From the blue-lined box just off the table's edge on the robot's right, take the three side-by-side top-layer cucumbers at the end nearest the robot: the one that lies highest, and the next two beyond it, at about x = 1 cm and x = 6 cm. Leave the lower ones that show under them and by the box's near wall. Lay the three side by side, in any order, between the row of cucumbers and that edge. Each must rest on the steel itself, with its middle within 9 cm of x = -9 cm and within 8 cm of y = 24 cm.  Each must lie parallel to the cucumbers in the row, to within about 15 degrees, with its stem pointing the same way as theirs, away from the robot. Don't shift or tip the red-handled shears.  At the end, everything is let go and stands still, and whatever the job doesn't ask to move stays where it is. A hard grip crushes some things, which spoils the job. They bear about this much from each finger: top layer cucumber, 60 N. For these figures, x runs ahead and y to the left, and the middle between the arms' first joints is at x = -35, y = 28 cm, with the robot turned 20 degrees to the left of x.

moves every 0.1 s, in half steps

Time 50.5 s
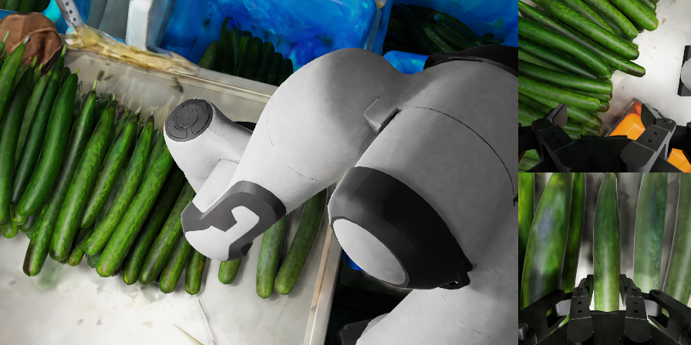C571 R494774326519597488593478471031e537619293 L403705320499600499521499402085e429619205

hold
hold
R502498504502500501514
R502496504502500501509
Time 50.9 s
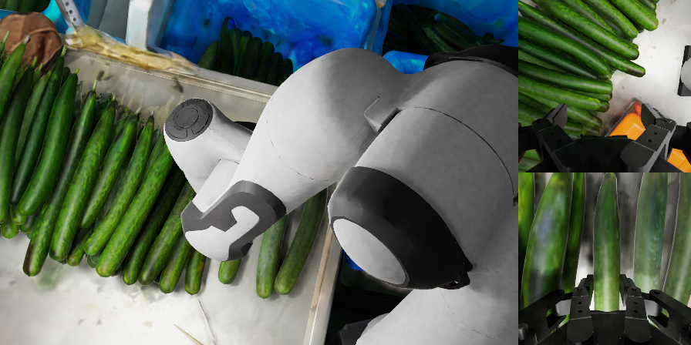C571 R494774326519597488593478471034e538619293 L403705320499600499521499402085e429619205

R500488503502500501509
R494480505
R488452509
R483426512
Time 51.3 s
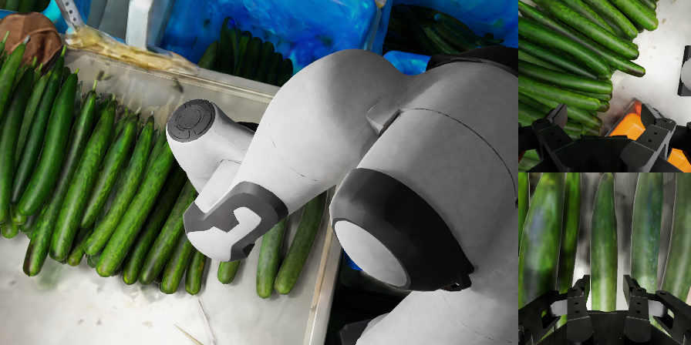C571 R494773327519598489593479470040e538618292 L403705320499600499521499402085e429619205

R473390519
R469362521497498500500
R469362521494496501500
R469372517492496501500
